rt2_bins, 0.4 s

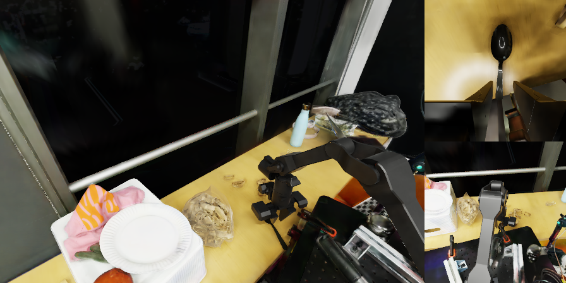R 390 -142 59, -8 3 -100, -42 -91 1, 29. Camera 230 356 698, 58 -59 -56, -70 -72 3

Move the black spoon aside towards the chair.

0 130 128 106 127 128 127 171
